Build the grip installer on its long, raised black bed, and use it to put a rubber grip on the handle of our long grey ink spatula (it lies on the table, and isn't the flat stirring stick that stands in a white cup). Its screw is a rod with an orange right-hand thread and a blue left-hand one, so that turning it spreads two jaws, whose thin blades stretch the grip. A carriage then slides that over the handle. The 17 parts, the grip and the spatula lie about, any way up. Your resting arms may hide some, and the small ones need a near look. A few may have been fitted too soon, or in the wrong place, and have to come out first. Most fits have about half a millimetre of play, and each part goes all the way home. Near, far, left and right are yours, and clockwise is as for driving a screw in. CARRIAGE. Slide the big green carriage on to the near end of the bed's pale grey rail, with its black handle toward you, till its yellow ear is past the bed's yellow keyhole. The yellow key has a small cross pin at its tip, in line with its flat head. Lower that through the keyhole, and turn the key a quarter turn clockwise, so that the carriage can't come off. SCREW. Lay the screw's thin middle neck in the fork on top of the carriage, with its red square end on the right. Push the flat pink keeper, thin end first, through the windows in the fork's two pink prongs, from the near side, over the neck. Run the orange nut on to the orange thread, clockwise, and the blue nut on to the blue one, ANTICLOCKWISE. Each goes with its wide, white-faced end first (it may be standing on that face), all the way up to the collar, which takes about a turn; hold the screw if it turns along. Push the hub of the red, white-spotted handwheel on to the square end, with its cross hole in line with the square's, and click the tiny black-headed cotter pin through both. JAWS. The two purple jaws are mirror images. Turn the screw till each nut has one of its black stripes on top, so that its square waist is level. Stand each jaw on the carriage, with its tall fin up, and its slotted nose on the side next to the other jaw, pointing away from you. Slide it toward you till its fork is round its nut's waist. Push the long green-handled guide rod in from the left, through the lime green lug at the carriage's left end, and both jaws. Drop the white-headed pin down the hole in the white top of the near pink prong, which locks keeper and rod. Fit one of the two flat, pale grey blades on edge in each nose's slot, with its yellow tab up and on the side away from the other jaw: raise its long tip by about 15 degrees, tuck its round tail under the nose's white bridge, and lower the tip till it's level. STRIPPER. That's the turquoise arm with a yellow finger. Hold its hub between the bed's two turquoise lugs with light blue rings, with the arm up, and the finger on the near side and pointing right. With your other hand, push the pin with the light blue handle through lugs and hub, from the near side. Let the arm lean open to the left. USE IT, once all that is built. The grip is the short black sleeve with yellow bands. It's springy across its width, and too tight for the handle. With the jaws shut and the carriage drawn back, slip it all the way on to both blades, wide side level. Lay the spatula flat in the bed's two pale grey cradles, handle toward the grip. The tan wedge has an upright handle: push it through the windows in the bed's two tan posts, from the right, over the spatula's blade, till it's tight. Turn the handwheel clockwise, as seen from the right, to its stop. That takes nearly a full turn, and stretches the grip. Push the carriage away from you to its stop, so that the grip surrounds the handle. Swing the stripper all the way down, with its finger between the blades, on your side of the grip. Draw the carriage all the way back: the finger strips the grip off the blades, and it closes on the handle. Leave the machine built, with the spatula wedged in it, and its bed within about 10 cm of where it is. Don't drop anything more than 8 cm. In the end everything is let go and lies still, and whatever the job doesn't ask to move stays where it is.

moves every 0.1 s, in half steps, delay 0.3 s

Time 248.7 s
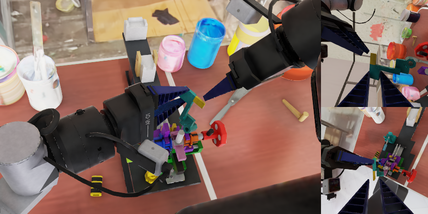C557 R535611325444583506570543557023e633572330 L530616331588501547508598482023e435607238

R490516501
R492512501
R494508499
R498504500
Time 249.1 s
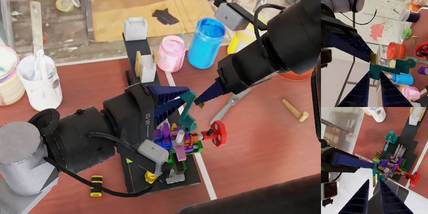C557 R533615325444583505569543558023e631574331 L530616331588501547508598482023e435607238

hold
hold
hold
R500500500500502500477
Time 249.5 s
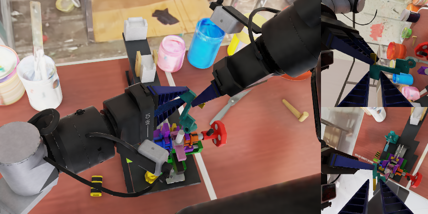C557 R532616325444583505569543557023e630575332 L530616331588501547508598482023e435606238

R500500500500502500477
R500500500500500500490
R500500500500500500495
R500500500500500500495
R500500500500500500495
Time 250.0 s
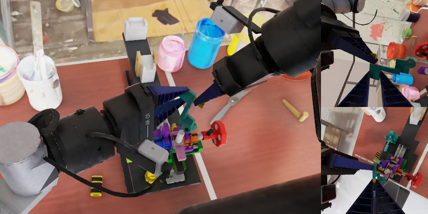C557 R532616326444583505570544557006e630575332 L530616331588501547508598482023e435606238

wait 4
L500500500500500500514
L500500500500500500512
L500500500500500500509
hold
hold
hold
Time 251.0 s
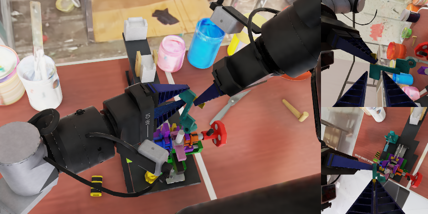C557 R532616325444583505570544557005e630575332 L530616331588501547508598482033e435606238

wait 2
L492500495
L485500490
L471500485
L462500480
R489508511504490500495 L457530489503500508500
R478514522510478499495 L454558499506502515500
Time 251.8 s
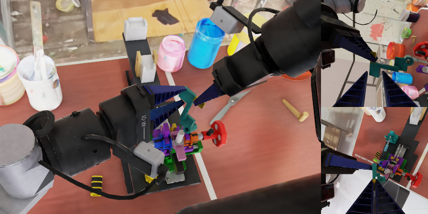C557 R532616325444583505570544557006e630575332 L527616329588501547509598482033e435606236

R464526534514468498495 L454588513508500523500
R455532545518458498495 L457606521509500527500
R446540556520450498495 L459612522511502527500
R439546564525444497495 L457612523511502527500
